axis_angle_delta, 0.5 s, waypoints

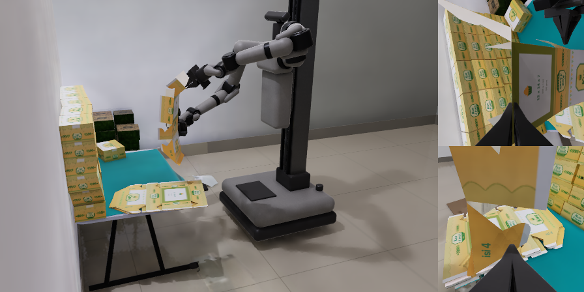R 556 -70 203, 55 82 -19, 83 -56 1, 0. L 517 64 467, 50 -64 -58, -55 28 -79, 1. Base. Camera 1045 1725 824, -36 -87 -34, -93 38 0

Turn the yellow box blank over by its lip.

right position: -4.2 -5.2 -0.7; rotation: 0.47 0.88 -0.01 3.4; gripper: 2.4
left position: 0.0 0.0 0.0; rotation: 0.34 0.05 -0.94 0.1; gripper: 0.0
base: 0.0 0.0 -0.1
